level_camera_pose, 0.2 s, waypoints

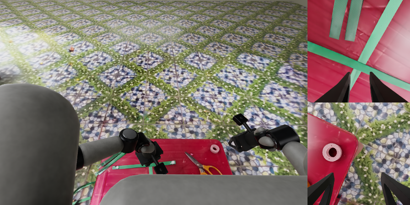R 381 630 359, -17 90 40, 91 -1 41, 65. L -13 683 282, 6 100 -6, -86 2 -51, 26. Base. Camera 733, 0 72 69, 100 0 0
R595658340483590540591499541065 L497671321506600494414502449026 B500500500

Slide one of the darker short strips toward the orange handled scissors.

R595657340483590540591499541066 L500672317503600497408501460027
